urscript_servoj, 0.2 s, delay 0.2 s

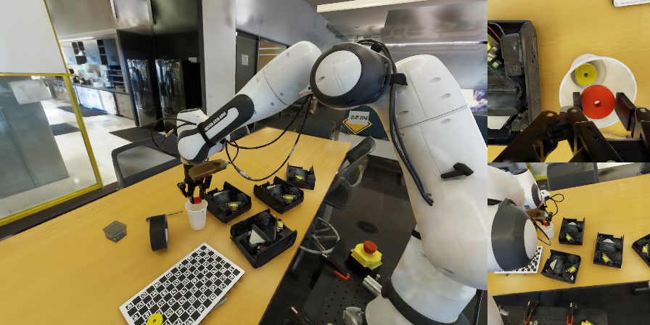R joints -4 35 14 -96 -12 130 20, 676 92 136, 0 -1 -100, 9 100 -1, 36. Camera 117 462 603, 59 -68 -42, -74 -67 4
servoj([-0.0692, 0.6115, 0.2424, -1.6668, -0.2109, 2.2669, 0.3446])
rq_move(145)

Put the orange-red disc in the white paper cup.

servoj([-0.0774, 0.6110, 0.2555, -1.6675, -0.2052, 2.2637, 0.3451])
rq_move(255)
